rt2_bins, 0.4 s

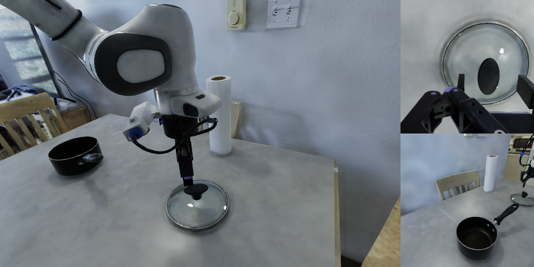R 577 -233 118, -1 0 -100, 80 60 -1, 65. Camera 271 -469 428, 75 46 -47, 49 -87 -7

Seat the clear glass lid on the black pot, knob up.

0 131 123 119 128 128 128 64
